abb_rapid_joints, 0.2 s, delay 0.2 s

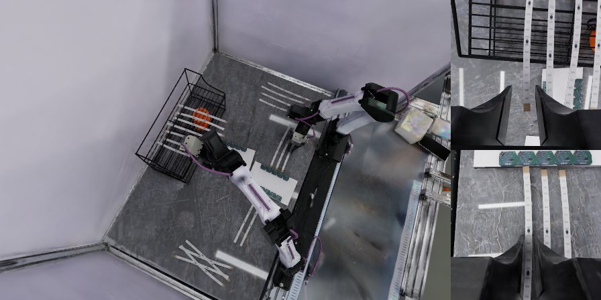R joints 4 77 21 -26 -58 -80, 161 -168 26, 2 85 -52, 100 -3 -1, 8. L joints -29 126 124 -50 -23 -26, 499 89 189, 67 6 -74, 9 -100 -1, 31. Camera 305 291 1142, 12 -28 -95, -91 -42 1
T_ROB_R: MoveAbsJ [3.7,77.4,21.0,-26.0,-57.8,-80.2], vmax, fine, tool0;
T_ROB_R: g_MoveTo 8.5;
T_ROB_L: MoveAbsJ [-29.1,125.6,123.6,-50.2,-22.9,-25.8], vmax, fine, tool0;
T_ROB_L: g_MoveTo 31.1;

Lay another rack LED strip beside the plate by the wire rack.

T_ROB_R: g_MoveTo 0.0;
T_ROB_L: MoveAbsJ [-29.1,125.9,123.5,-50.2,-22.9,-25.8], vmax, fine, tool0;
T_ROB_L: g_MoveTo 0.0;
